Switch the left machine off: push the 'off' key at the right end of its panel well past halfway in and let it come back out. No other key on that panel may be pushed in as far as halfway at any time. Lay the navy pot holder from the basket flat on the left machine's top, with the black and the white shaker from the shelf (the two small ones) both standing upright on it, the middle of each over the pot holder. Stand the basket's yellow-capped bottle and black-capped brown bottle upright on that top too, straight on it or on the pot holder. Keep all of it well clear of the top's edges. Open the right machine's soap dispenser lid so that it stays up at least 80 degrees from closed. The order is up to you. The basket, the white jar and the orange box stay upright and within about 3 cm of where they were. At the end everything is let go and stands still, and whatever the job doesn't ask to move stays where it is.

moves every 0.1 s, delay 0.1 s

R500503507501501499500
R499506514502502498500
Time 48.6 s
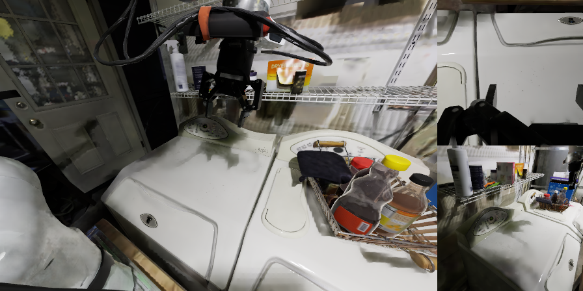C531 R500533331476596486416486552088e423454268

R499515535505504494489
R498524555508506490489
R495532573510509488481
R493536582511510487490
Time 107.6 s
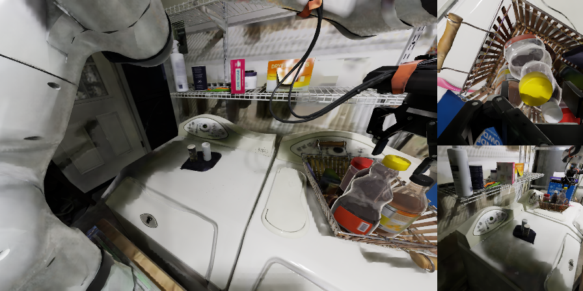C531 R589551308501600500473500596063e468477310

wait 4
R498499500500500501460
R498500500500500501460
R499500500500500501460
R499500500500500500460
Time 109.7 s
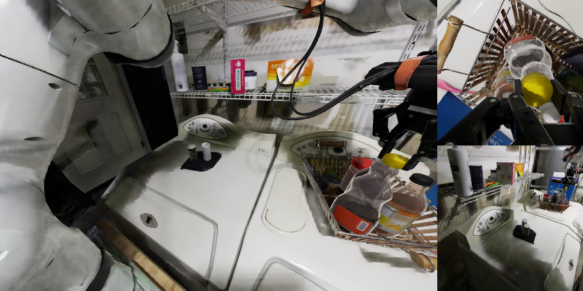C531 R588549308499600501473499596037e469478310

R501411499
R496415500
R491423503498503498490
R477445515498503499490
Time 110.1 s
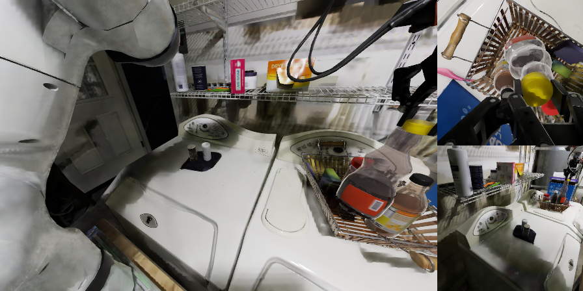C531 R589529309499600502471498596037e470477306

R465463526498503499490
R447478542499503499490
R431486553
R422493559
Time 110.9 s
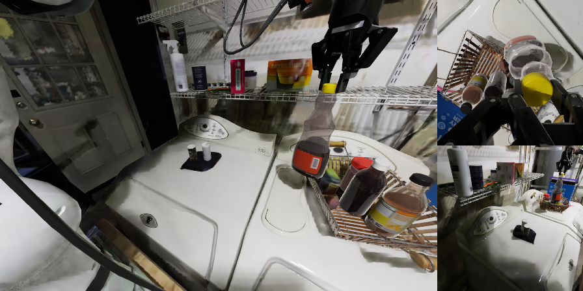C531 R560517336500600495473505596037e448462302

R433523566505500499490
R437525569505500499490
R440526571504500499490
R443527571504500498490
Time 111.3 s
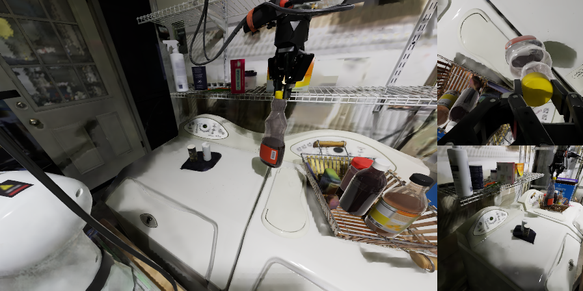C531 R541524357499600497473502596037e441458295

R445528571503500498490
R448528570502501498490
R449528570502501498490
R460530559502502498490
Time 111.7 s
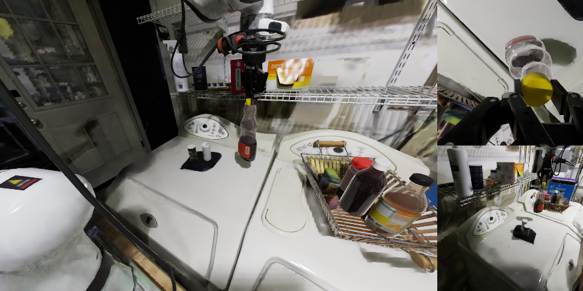C531 R525533378498600498472501596037e438458297

R469532549502502498490
R482538531502502498490
R490541518503502499490
R495536509503502499490
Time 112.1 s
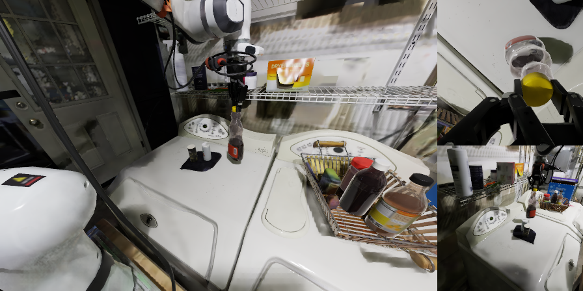C531 R516544392500600497472502596037e436460304

R496528505503502499490
R496514504503501499490
R496504505504501500490
R496498505504501500490
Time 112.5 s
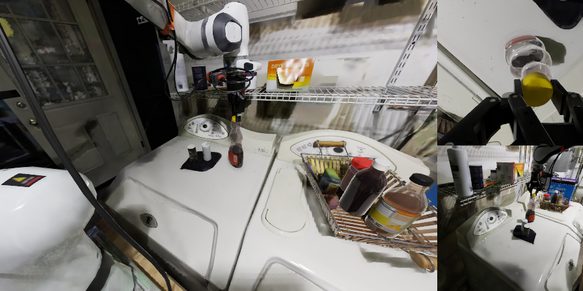C531 R516553392500600496473504596037e436461307

R496497506504500500490
R496497505504500500490
R496497505504500500490
R496497504503500500490
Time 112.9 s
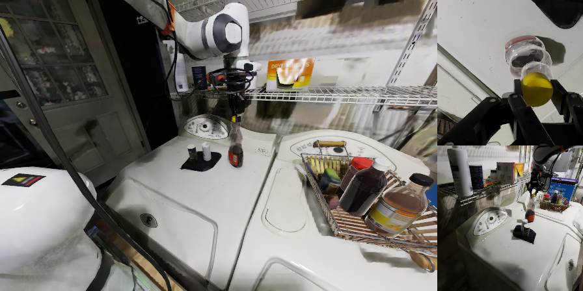C531 R516553393500600497473502596037e436461307

R495497502
R495497500
R496498500
R497499499
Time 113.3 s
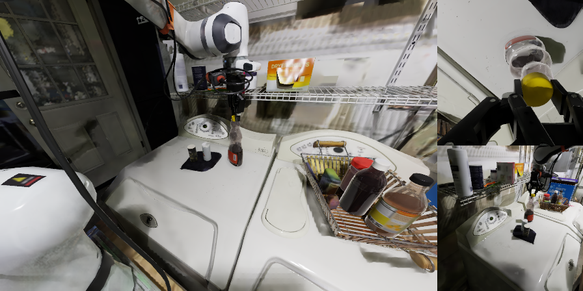C531 R515552393500600500473500596037e436461307

hold
hold
hold
hold
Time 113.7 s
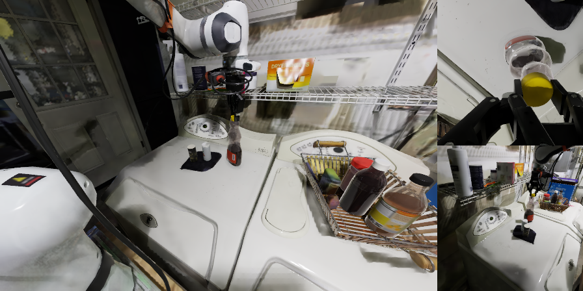C531 R514552393499600500473499596037e436460305

hold
R502500500
R503500499
R503500499
R503500499
R503501499
R503503499
R503505499
R503506499
R502506499
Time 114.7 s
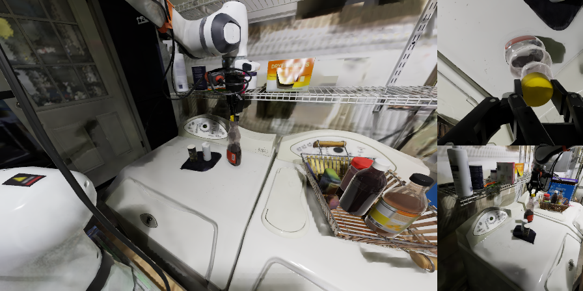C531 R514553393500600500473499596037e435460305

R502505499
R502504500
R502503500
R502502500500500499521
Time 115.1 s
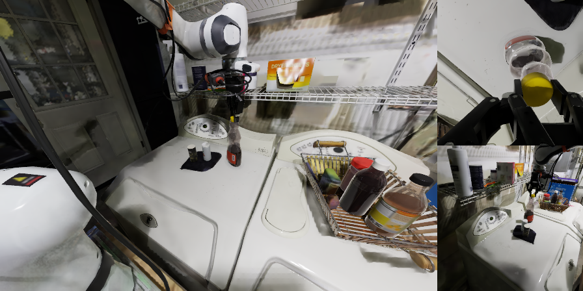C531 R514553393500600500473500596037e435460306

R502502500500500499521
R502502500500500499521
R501503498499500500515
R500503497499500500507
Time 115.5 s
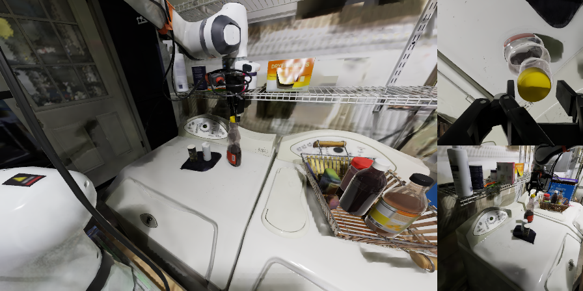C531 R515553394501600501473499596055e435460306

R499503497
R499503498
R499503498
R499502499
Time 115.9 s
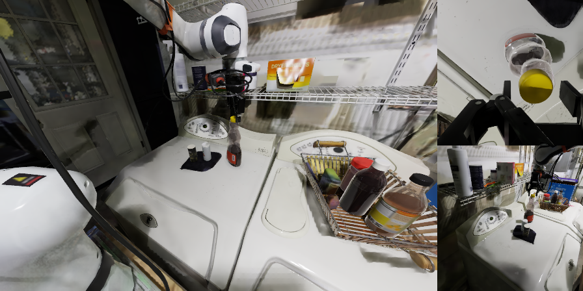C531 R515553393501600501473500596058e435460306

hold
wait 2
R500491501
R500482501
R501465499
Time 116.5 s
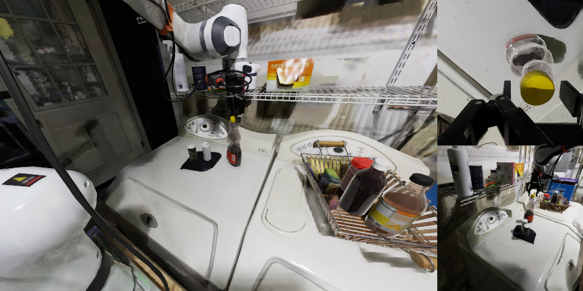C531 R515554393501600500474500596058e436460305

R501449498
R507451488500500500500
R515459478
R531477460500501498500
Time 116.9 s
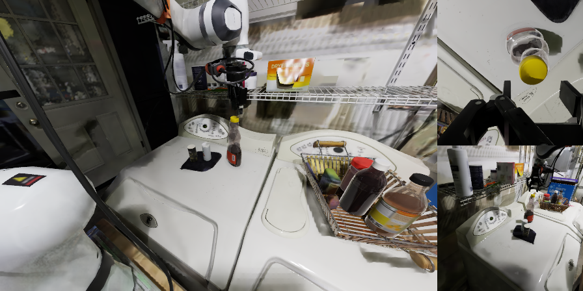C531 R517544393503600501474500596058e436459303

R543490447501502497500
R553499436501501496500
R557504432503500495500
R559506431504499494500
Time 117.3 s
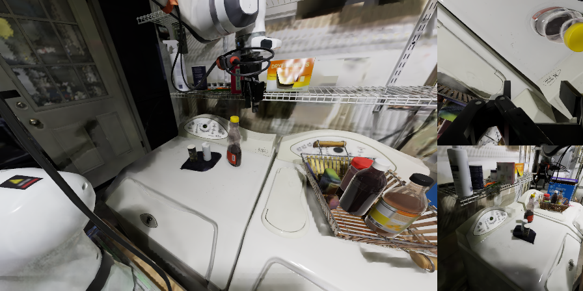C531 R531540378508600499478503598058e438458297

R558506433504498494500
R557506434504497494500
R558506436504497494500
R559506436503498493500
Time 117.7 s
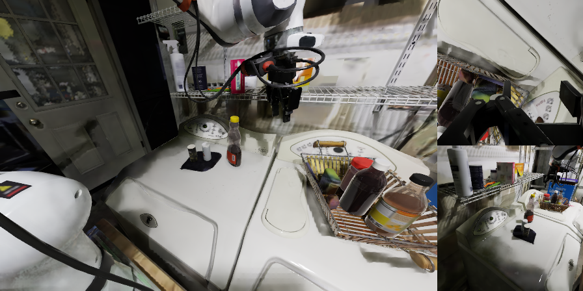C531 R551542357515599501481502598058e441457292

R560507437503498493500
R562508438503499493500
R565509439503499493500
R568511440502499493500
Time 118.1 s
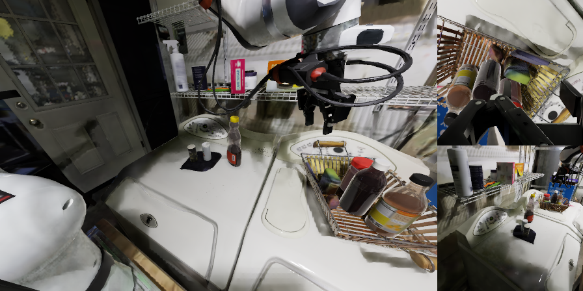C531 R568544336522597503482501598058e443458291

R571511441502499493500
R572511448500499494500
R571512456499499495500
R568514467499498496500
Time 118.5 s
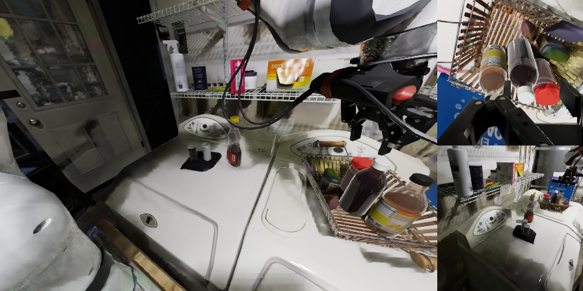C531 R585547317528596506484499599058e450462297

R566516474499497497500
R555515483499497499500
R543512489500496500500
R528507498500496501500
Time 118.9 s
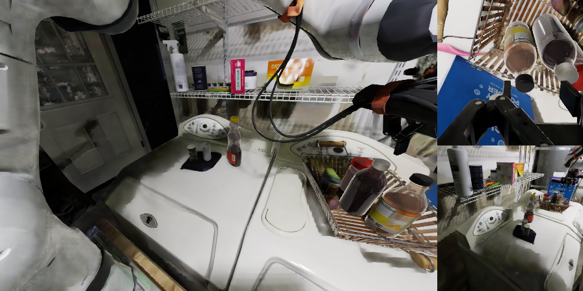C531 R601551306532595504485501599058e461469303

R517502504502496501500
R510499507502496501500
R506498507503496502500
R505498505503496502500
